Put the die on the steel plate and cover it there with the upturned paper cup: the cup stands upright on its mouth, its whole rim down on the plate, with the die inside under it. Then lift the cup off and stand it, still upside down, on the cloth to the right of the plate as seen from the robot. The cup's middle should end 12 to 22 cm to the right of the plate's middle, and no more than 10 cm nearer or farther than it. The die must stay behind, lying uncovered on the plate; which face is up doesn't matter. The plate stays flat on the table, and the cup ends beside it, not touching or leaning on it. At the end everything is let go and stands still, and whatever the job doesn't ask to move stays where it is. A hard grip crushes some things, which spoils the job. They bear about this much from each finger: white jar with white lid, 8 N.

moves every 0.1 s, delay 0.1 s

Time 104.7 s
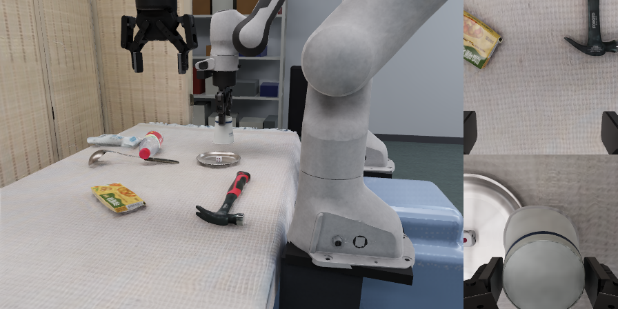C517 R494567560499600501523499597055e580428542 L465519437501600500595499469085e577435401

R507503535
R506502535
R503501528
R501502524
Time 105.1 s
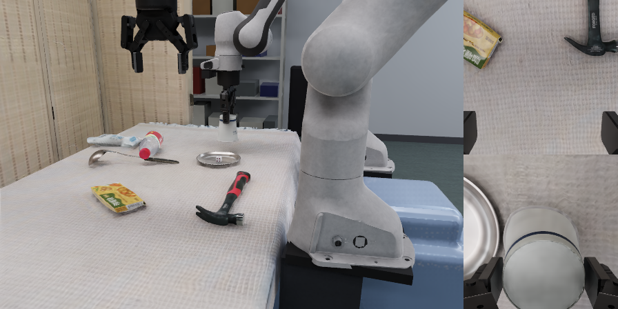C517 R497567568499600500522500597055e581428543 L465519437501600500595499469085e578435401

R500503520
R499504519
R499504519
R499505519
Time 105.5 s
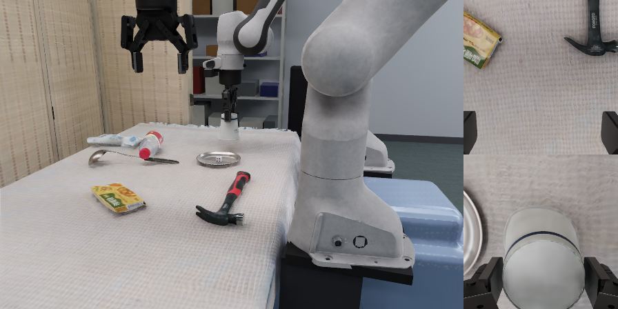C517 R498567573499600499522501598055e582428544 L465519437501600500595499469085e578435401

R499505518
R499506518
R499506518
R498506516
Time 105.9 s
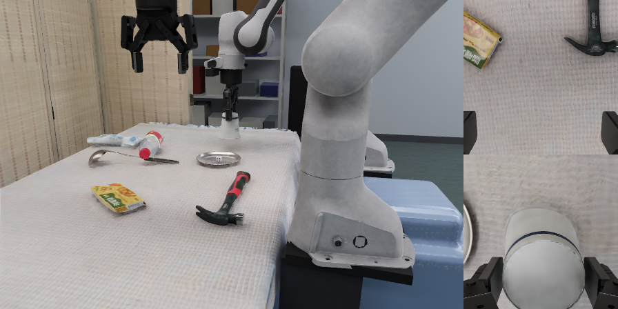C517 R499567575498600499522501598055e582428544 L465519437501600500595499469085e578435401

R497506513
R496507511
R496507510501498498500
R496507509501498498500
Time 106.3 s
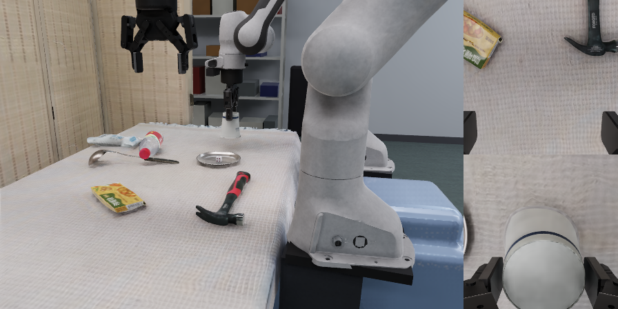C517 R499566577498600499522501598055e582428544 L465519437501600500595499469085e578435401

R496507509
R496507508
R497507505
R497505502
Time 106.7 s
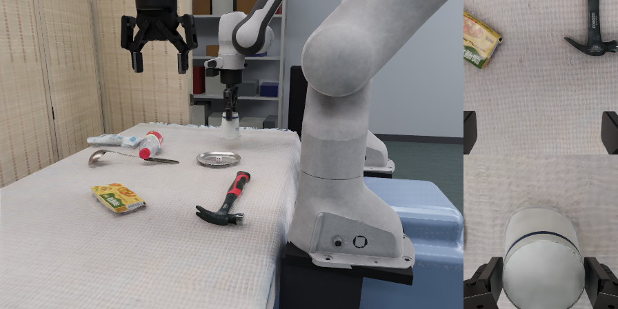C517 R499567579499600500520501598055e580428544 L465519437501600500595499469085e578435401

R498503499
R498501498
R499499497
R500498498
